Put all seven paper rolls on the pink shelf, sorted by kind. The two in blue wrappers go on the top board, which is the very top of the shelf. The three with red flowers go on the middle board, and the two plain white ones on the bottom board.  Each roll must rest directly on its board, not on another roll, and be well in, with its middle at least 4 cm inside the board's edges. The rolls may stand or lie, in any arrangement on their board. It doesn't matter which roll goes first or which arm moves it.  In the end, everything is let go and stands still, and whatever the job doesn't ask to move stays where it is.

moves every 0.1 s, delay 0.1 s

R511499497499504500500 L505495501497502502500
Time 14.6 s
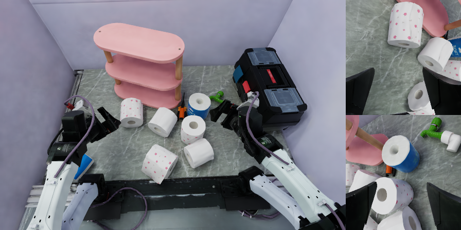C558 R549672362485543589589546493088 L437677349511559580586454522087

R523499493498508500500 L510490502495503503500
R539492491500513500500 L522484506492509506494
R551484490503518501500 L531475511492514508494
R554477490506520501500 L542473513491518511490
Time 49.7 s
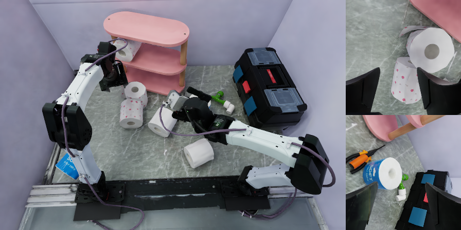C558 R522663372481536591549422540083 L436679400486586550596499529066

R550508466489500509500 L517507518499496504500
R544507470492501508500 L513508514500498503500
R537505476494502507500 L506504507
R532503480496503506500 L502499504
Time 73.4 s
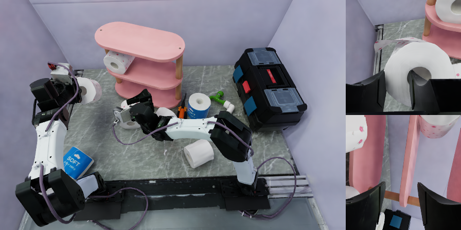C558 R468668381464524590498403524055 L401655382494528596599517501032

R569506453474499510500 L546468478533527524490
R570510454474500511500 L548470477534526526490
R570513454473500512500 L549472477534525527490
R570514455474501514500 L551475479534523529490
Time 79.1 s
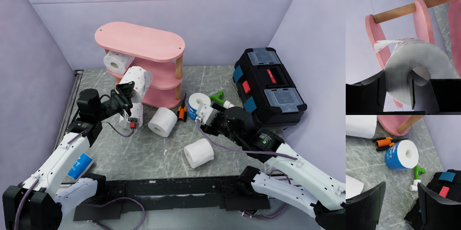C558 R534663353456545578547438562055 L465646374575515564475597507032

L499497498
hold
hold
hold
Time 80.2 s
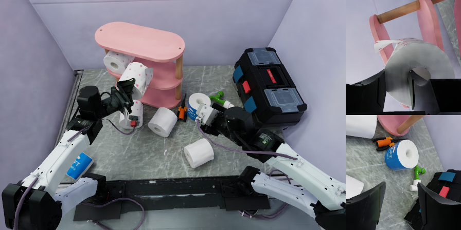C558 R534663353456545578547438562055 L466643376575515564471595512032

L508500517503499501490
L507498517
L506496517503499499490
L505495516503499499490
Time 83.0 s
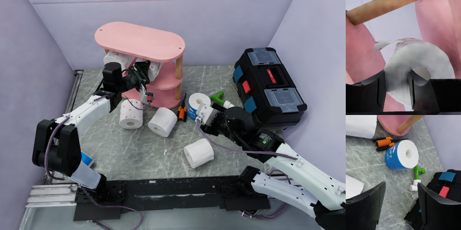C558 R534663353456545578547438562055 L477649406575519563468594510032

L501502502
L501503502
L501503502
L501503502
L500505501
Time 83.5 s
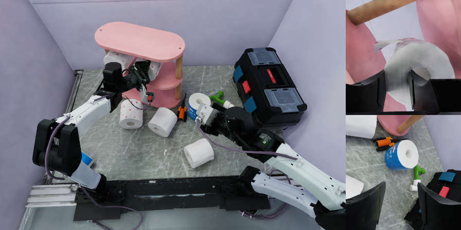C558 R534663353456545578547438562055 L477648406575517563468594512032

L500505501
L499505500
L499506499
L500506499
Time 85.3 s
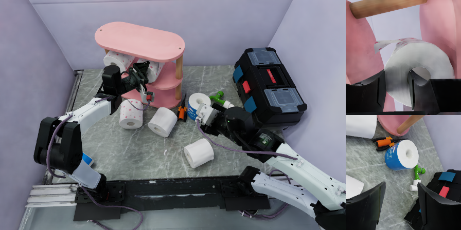C558 R534663353456545578547438562055 L477649406578510562483598506032

L491494503496502487490
L491495502496502487490
L491495502496502488490
L490495502497502488490
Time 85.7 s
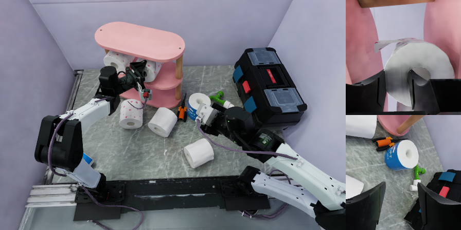C558 R534663353456545578547438562055 L475649407578503562495600501032

L490495503497502488490
L490495503497502488490
L490495503497501488490
L490495502497501488490
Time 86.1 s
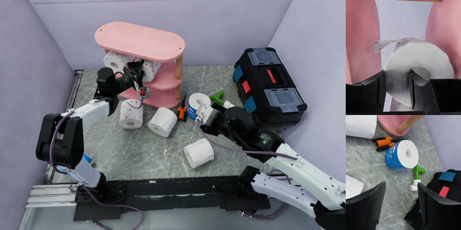C558 R534663353456545578547438562055 L473648408579497561506600498032

L490495502497501488490
L489495503497501488490
L488495504497500489490
L487495504496500489490
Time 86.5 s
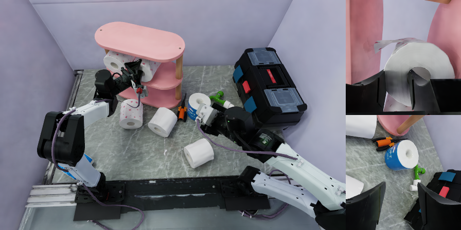C558 R534663353456545578547438562055 L471648409578491562517598494032

L487495504496499489490
L487495504496499488490
L487497504497499488490
L487497505497499488490
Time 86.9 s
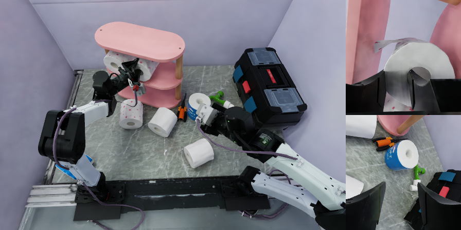C558 R534663353456545578547438562055 L469646409577485562527596490032

L486497505497499488490
L485495505497499488490
L485494505497499488490
L486496505497499489490
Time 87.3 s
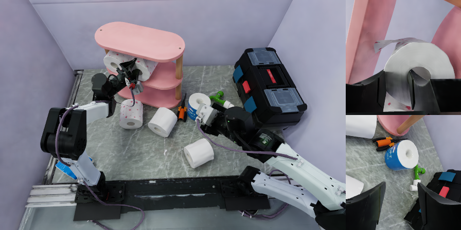C558 R534663353456545578547438562055 L466646410575479563537592487032

L486498505496499489490
L489501505496499492490
L490504505497499495490
L492503505498498497490
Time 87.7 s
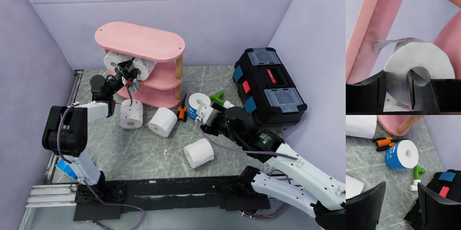C558 R534663353456545578547438562055 L465646411573474563544588484032

L493503504
L493501504
L493501504
L492501504499498499529
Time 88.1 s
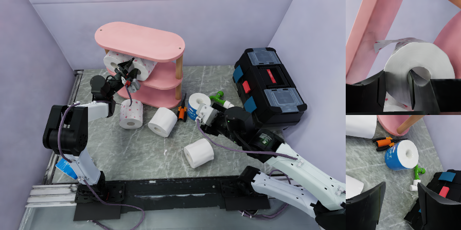C558 R534663353456545578547438562055 L465646411573474563546587483032

L492502504499498499529
L492502504499498500530
L495507504497499500506
L496508497496500500507
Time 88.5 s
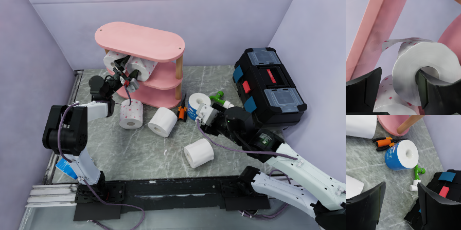C558 R534663353456545578547438562055 L463645411572472563547587485061

L495509490496502500505
L494509485495502500508
L495508481494503500505
L495501478496503500508
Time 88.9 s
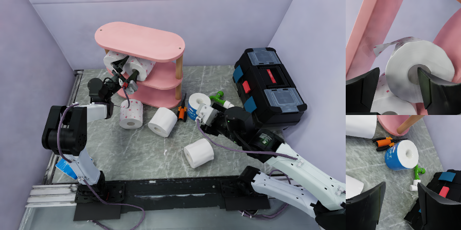C558 R534663353456545578547438562055 L461648409572473564547587484069

L495498476497503500505
L492498474497502501508
L491498474498502501505
L490491477500500501508
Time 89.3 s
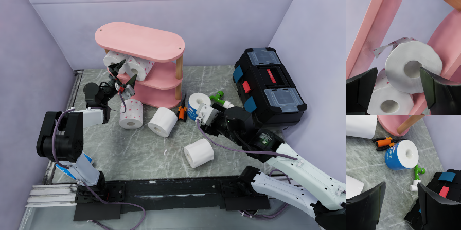C558 R534663353456545578547438562055 L458648403572474564547586482078

L491488482501499501505
L495491488
L498496493
L500503497
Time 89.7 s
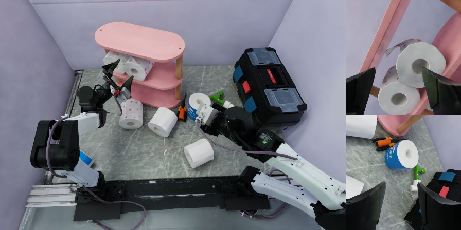C558 R534663353456545578547438562055 L456643398571472564547587486083

L500506498497501501500
L500506498497501501500
L501506498497501501500
L501505498497501501500
L501503499
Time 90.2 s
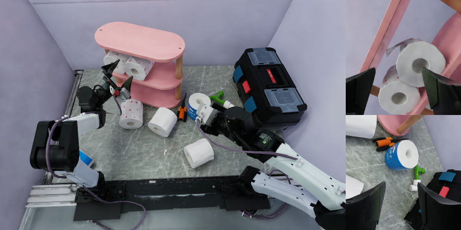C558 R534663353456545578547438562055 L455644398571473565547587485083

hold
hold
hold
hold
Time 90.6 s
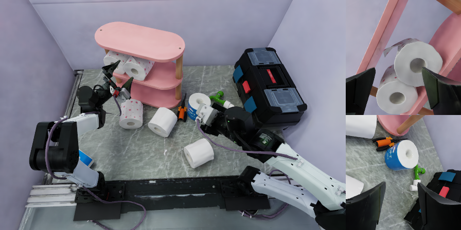C558 R534663353456545578547438562055 L456644398572474564547587483083

hold
hold
L498519499494493502500
L495540498487487505500
L497554487482482509500
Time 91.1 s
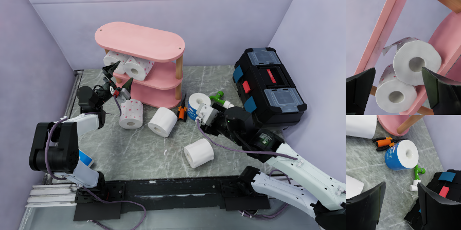C558 R534663353456545578547438562055 L455647397571476567546587482083

L500558479482480513500
L503556467484481517500
L502556460485482520500
L499556455486484523500
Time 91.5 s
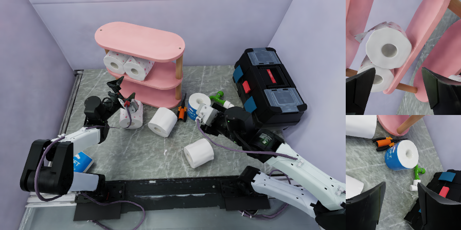C558 R534663353456545578547438562055 L457662388562495578540588474083

L497555452487486525500
L494555451488489526500
L492555450489491526500
L491549458490494524500
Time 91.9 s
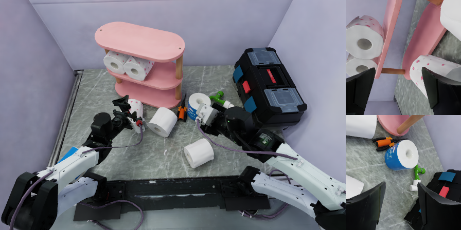C558 R534663353456545578547438562055 L458675371554515583524592468083

L492542465492497522500
L488532484492495519500
L485527496491494517500
L482523507490492515500
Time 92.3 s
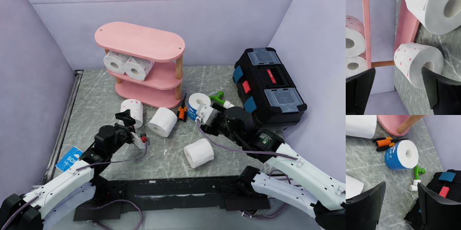C558 R534663353456545578547438562055 L456685360548529583508592463083

L482518513490492514500
L487506515494493509500
L493498515497495505500
L498494511
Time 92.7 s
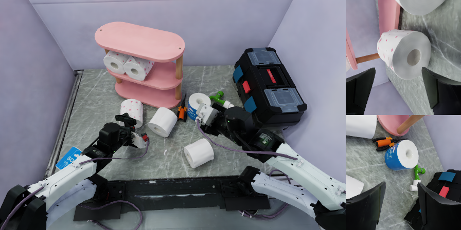C558 R534663353456545578547438562055 L450695361537546581498587451083

L501490509
L502489508
L503488508
L503488508503500499500
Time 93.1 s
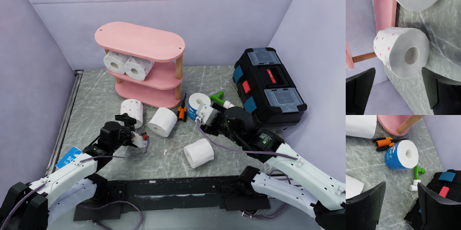C558 R534663353456545578547438562055 L449696361535548580498586449083

L503488508503500499500
L503489507
L503493505
L502495503
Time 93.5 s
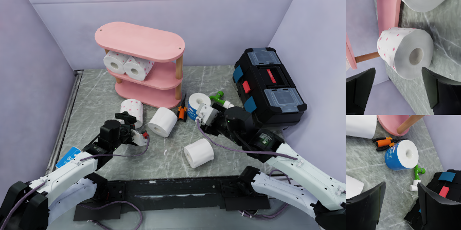C558 R534663353456545578547438562055 L450694363535547581498587450083

L501497502
L501496502
L501497501
L501498501
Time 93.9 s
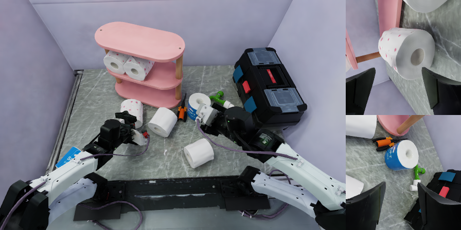C558 R534663353456545578547438562055 L450693363535547581498587451083

hold
hold
hold
hold
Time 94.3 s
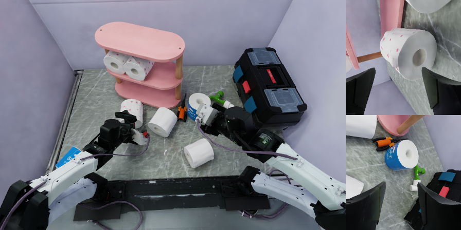C558 R534663353456545578547438562055 L450693363535546582498587452083

hold
L502493509503498498500
L504484519507497496500
L507486524507498496500
L509489524507500497500
L506494522505501497500
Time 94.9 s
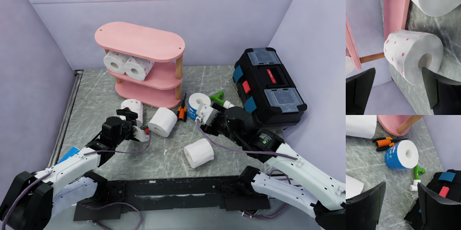C558 R534663353456545578547438562055 L451692368535543583500589454083

L504499521504501498500
L502502520503501498500
L502505520502501499500
L500511514499500500500
